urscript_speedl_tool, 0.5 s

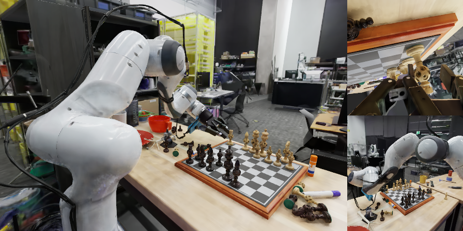R 266 330 896, 72 54 -44, 64 -26 72, 43. Camera 398, 0 25 97, 100 0 0

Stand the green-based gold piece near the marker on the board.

speedl(in_tool([-0.109, 0.034, -0.079, 0.00, 0.00, -0.01]), a=5)
rq_move(0)
